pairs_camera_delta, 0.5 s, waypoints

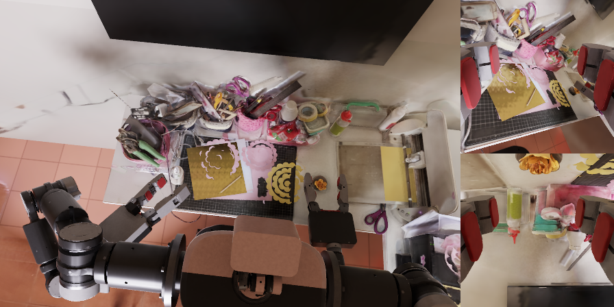R 347 90 1259, 5 -79 61, -100 -5 1, 106. L -181 97 1093, 64 -60 48, 71 23 -66, 106. Camera 1296, 1 -33 -94

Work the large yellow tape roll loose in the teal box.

R: position x=-95 y=-145 z=-67 rotation rx=+15.5 ry=-7.9 rz=-17.3 | L: position x=-1 y=-2 z=+0 rotation rx=+0.2 ry=-0.1 rz=-0.1
